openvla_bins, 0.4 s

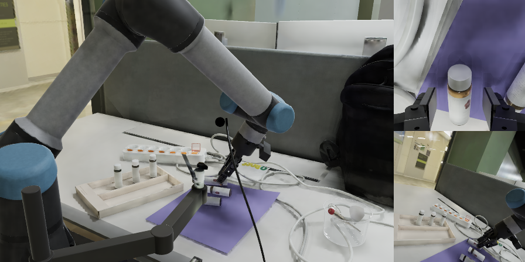R 82 141 1200, -49 79 36, -16 33 -93, 42. Camera 566, 0 -94 -33

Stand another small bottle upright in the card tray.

127 130 129 129 128 129 1
